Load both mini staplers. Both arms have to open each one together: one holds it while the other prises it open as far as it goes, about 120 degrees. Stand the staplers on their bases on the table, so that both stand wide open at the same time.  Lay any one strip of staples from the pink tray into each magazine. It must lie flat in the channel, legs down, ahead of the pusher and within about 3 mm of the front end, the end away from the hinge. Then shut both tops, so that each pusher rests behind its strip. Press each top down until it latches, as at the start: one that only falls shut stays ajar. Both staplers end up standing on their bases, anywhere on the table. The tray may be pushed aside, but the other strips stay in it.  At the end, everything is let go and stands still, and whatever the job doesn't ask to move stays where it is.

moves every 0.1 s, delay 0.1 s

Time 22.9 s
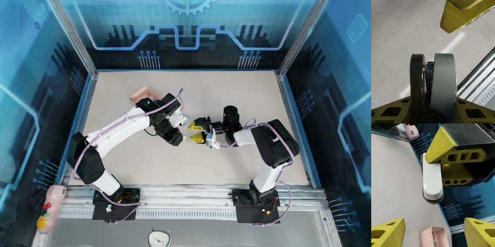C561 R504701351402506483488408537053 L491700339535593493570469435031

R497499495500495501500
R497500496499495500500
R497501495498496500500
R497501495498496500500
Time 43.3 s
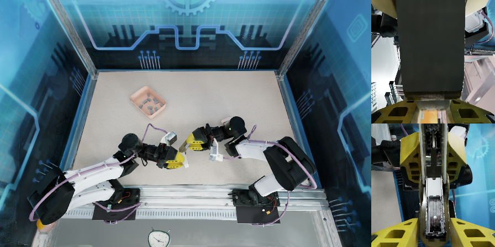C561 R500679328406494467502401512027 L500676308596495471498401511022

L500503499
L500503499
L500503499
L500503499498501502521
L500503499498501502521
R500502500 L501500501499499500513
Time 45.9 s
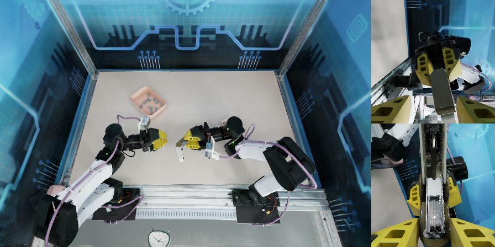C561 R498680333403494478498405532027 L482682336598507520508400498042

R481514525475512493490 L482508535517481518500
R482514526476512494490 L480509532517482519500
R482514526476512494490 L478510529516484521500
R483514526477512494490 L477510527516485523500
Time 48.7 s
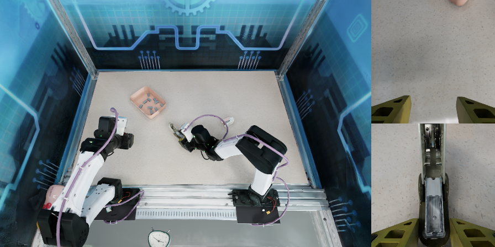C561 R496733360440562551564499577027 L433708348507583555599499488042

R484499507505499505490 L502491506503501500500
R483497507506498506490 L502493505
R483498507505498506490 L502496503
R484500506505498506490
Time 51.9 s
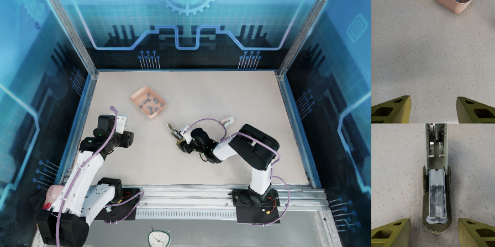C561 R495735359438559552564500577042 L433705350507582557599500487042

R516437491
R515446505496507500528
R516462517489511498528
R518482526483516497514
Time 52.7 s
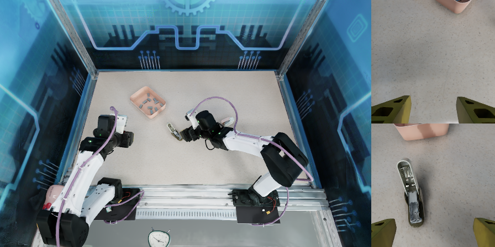C561 R503716367447568551576510565070 L433705349507582557599500487042

R526505523479523500500
R527502522480523501500
R528502521480524501500
R530502518480524501500
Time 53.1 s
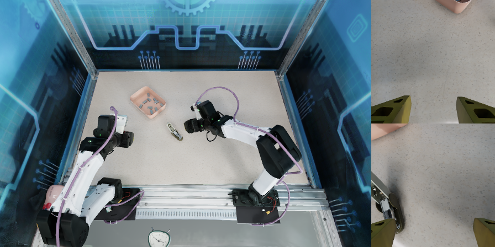C561 R510719375458578546587519546070 L433705349507582557599500487042

R530502517480524501500
R532501515480524501500
R532501513480525501500
R534501510480525501500
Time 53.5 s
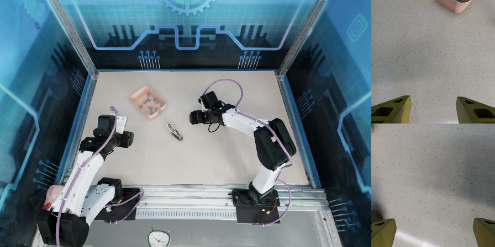C561 R517720382467586540594526522070 L433705349507582557599500487042

R534501508480525500500
R535500506481525500500
R535500505481526500500
R536499502481526500500
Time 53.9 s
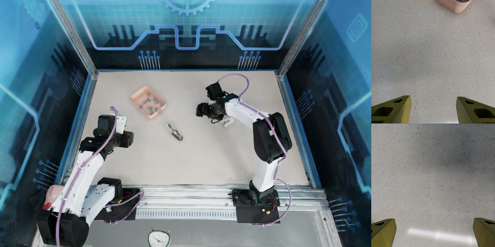C561 R526721387474591531596528497070 L433705349507582557599500487042

R537499501480526500500
R537498498480526500500
R537498496480526500500
R537498493480526499500
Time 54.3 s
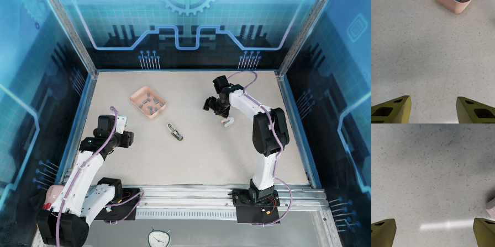C561 R535721391480595522592526471070 L433705349507582557599500487042

R537497491480526499500
R537496490480526499500
R537495488479526499500
R527496486483520498500
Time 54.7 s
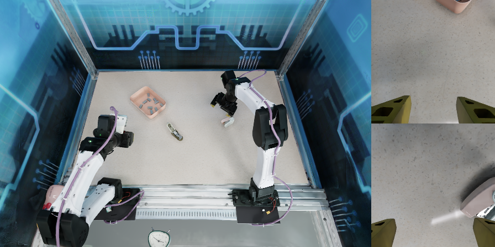C561 R545720394483598513583522448070 L433705349507582557599500487042

R524496484484519498500
R522496482484518498500
R523495485485518499500
R520495486488514499500
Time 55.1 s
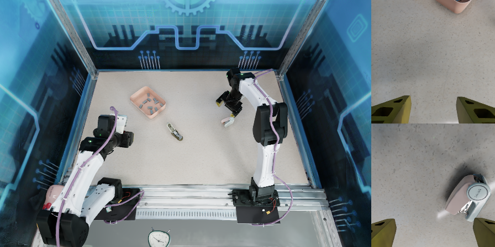C561 R551720393484599504573515434070 L433705349507582557599500487042

R519496485489513498500
R516495485489511498500
R515495487489511498500
R516495487489512498500
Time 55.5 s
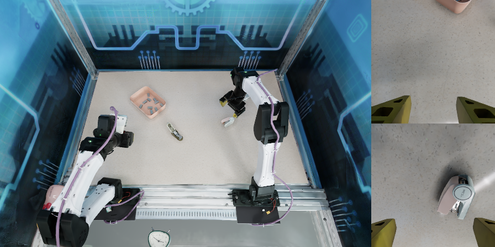C561 R554719393484599500567511427070 L433705349507582557599500487042

R515496486490511498500
R514495486490510498500
R514495486490510499500
R512495487491508499500
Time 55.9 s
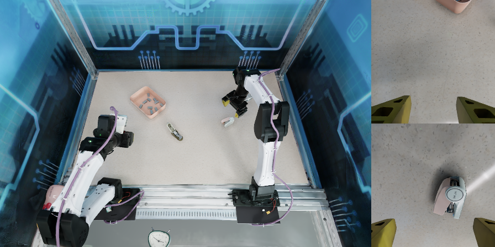C561 R557719393484599497562508422070 L433705349507582557599500487042

R511496486492507498500
R508496487493506498500
R507496488494505498500
R507496488494505498500
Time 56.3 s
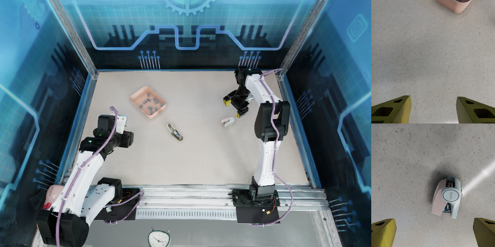C561 R558719392484599496560506420070 L433705349507582557599500487042

R507496488494504498500
R506496490495504498500
R505497492496503499500
R504499495497502499500
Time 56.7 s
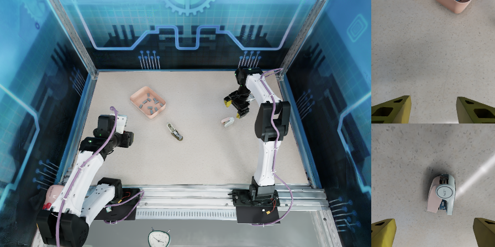C561 R559718391484598493558503418070 L433705349507582557599500487042

R502499497
hold
hold
hold
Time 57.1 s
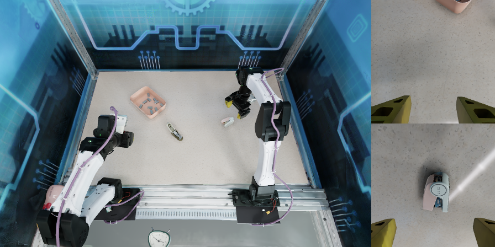C561 R559717389484598491556501417070 L433705349507582557599500487042

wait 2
R501509499
R501517498501498500500
R501526497
R500531498
R499528503503498500500
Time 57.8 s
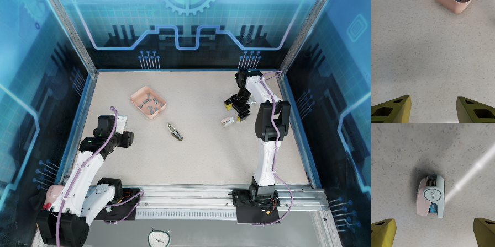C561 R560722387485598487556498417070 L433705349507582557599500487042

R498524506505498500500
R497521506505498500500
R497520504503499500500
R498517504503499500500
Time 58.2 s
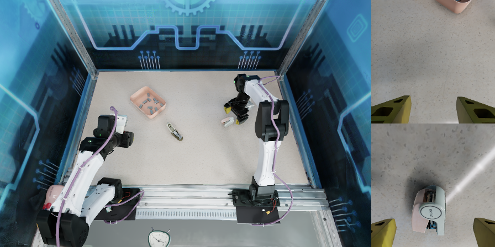C561 R560728387485598489556499417070 L433705349507582557599500487042

R498516503503499500500
R498516501
R498516501
R498516501
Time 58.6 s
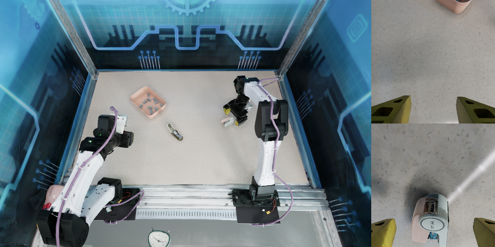C561 R559731387484598490556500417070 L433705349507582557599500487042

R498515501
R498513500
R498510500
R498508500
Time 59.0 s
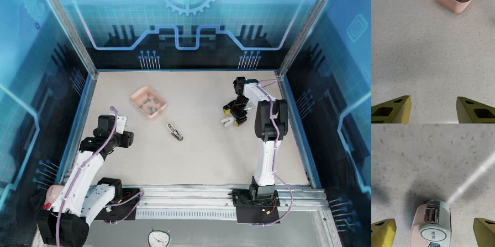C561 R559733388484598490556501417070 L433705349507582557599500487042

R498508499
R498507499
R498505500
R498503501
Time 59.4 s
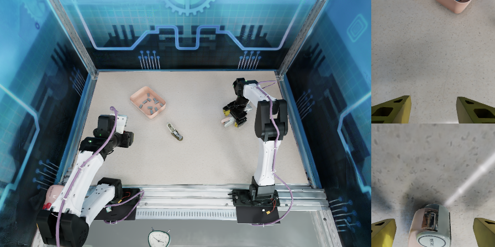C561 R559735387484598490556501417070 L433705349507582557599500487042

R498501501
hold
hold
hold
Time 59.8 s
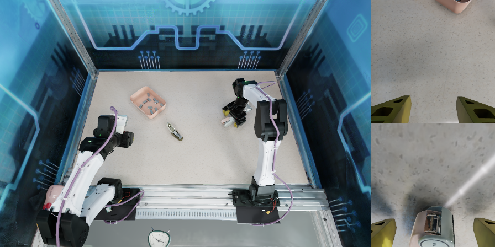C561 R559735388484598491557502418070 L433705349507582557599500487042

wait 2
R501499500500500500495
R501499500500500500495
R501499500500500500490
R500499500500500500490
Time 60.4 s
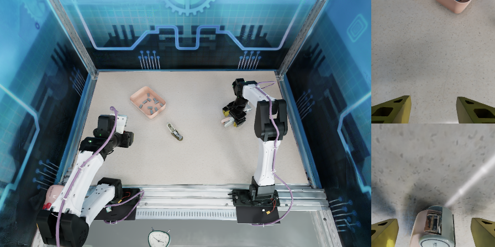C561 R559735388484598491557502418064 L433705349507582557599500487042

R500499500500500500490
R500499500500500500490
R500499500500500500490
R500499500500500500490
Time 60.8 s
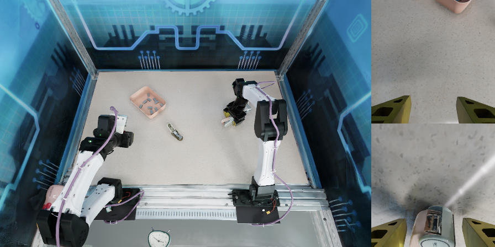C561 R559735388484598491557502418048 L433705349507582557599500487042

R500499500500500500490
R500499500500500500490
R500499500500500500490
R500499500500500500490
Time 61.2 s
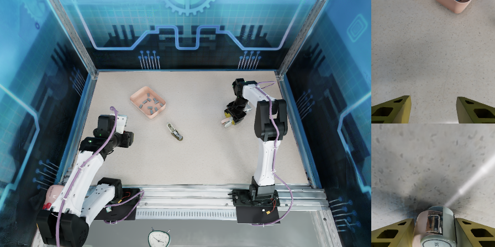C561 R559735388484598491557502418036 L433705349507582557599500487042

R500499500500500500490
R500499500500500500495
R500499500500500500495
R500499500500500500495
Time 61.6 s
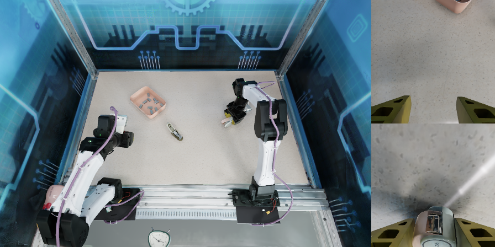C561 R559735388484598491557502418035 L433705349507582557599500487042

R500500500500500500505
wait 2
R501490500 L504499509503501500510
R502480500 L509499517505501500510
R498470502502498502500 L518498528509502499506
R494461505504497504500 L524497536512501498500
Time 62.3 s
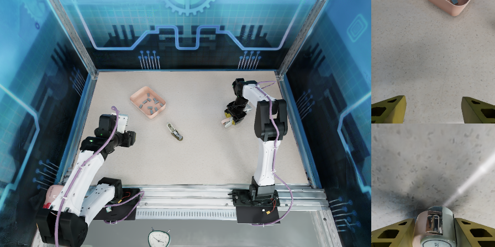C561 R559734387485598490557501418035 L435705351508581558599500485051

R492461505506496504500 L523495536513500497500
R486464505509494507500 L525492538515499495500
R480467504511491509500 L528488539518499494500
R474470506513490512500 L533489540518499493500
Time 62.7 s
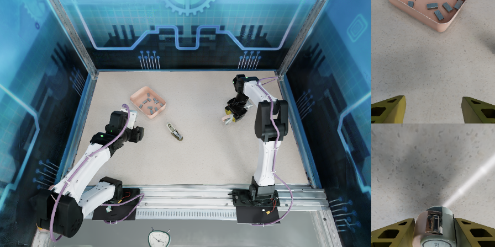C561 R558729389484598492559503419035 L443707360512577563598500481052

R478476505511491510500 L524489530515499495500
R477481506512491511500 L525487528515498493500
R476482508514491512500 L530485527516498492500
R472481509516489513500 L538488528516499490500
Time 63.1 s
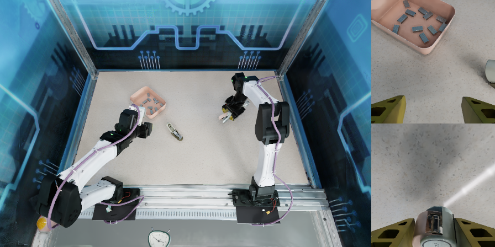C561 R553725388478598497564512424035 L452707367517569571598498479052

R476479510515491511500 L528489523513499492500
R475477512517490512500 L528487521514498490500
R474477511518490513500 L533484519515498489500
R471477510518489514500 L542487517516500487500
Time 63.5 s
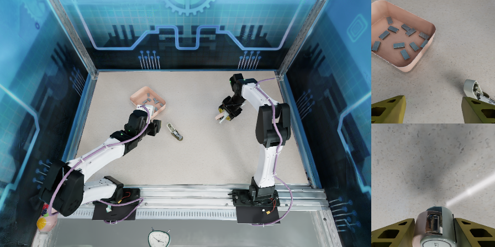C561 R548724388472596502568522430035 L463707371523561576597494476052

R475477511516491512500 L530488514513499489500
R474475511517490512500 L530485512513498487500
R474474510518489513500 L534482510514498485500
R472473508519488514500 L543483506514500484500
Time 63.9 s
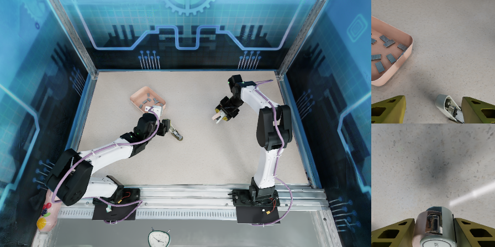C561 R543723388465593507571531437035 L474707373530552580595488472052

R469470508521486515500 L544485501513501482500
R467469508522486515500 L543483499514500480500
R468468508522486515500 L539481497513500479500
R468467507523485515500 L538480493512500478500
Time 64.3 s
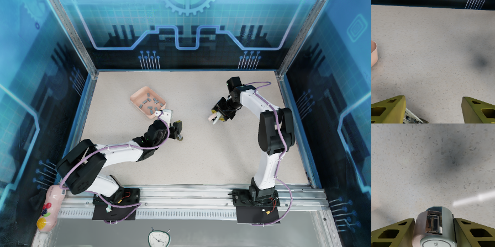C561 R537721387456589512573543447035 L489708371540541582592479466052

R468465507523485516500 L537478489512500476500
R471466506522486515500 L533479489510500478500
R468462504524484516500 L529480486509500478500
R466460501526482517500 L526480485508500477500
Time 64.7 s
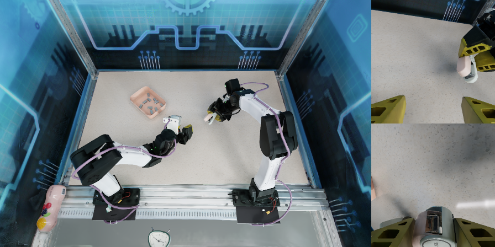C561 R531718385447583517574555460035 L502707365549528582585467460052

R463457497528480518500 L520481486507500479500
R463455495529480519500 L514484490505499482500
R465454495529480519500 L505483497504498487500
R469455495528482518500 L501485501503497490500
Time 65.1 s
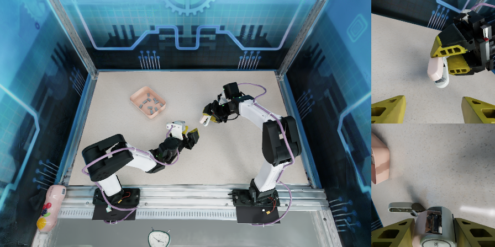C561 R523714381436574519572567480035 L509705360555517582579457456052

R473457497526484516500 L499490502503497494500
R479462500522487514500 L499494502502498496500
R481463501520489513500 L499496501502499497500
R483465500519489512500 L499497501501499497500
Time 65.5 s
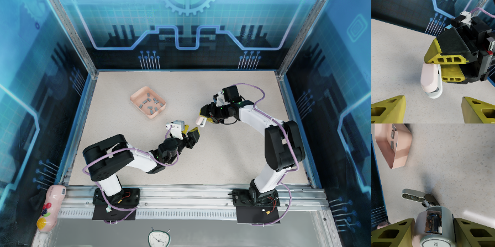C561 R519710378428566521567574496035 L509703360554513583577454456052

R484466498519490511500 L499498501
R484465498519490511500
R485466498518490511500
R485466499517490511500
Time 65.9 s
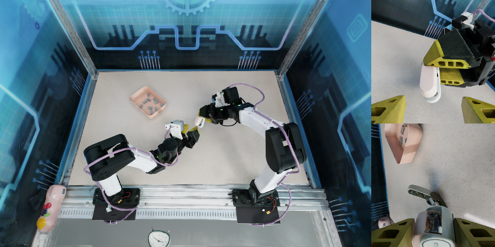C561 R517708376425562521564577503035 L509702360554511583576452457052

R486467498517490510500
R487469498516491510500
R489470499515493509500
R490471501514494508500
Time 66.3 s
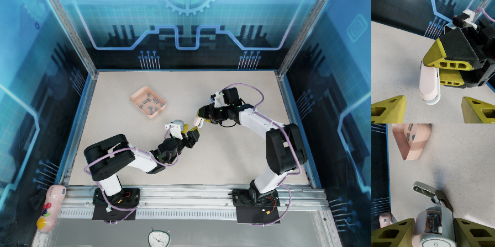C561 R515707375422559521562578508035 L509702361554510584576452457052

R491471502513494508500
R491471502513494508500
R491471502513494508500
R492475503512495507500
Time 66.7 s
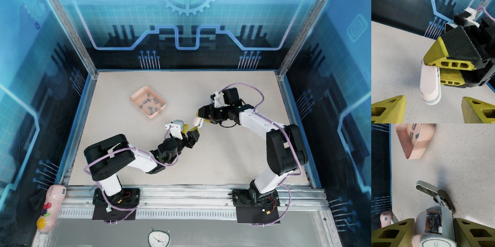C561 R514705375421557521560579512035 L509702361554510584576452457052

R494482503509497505500
R496492503505498503500
R498498502
hold
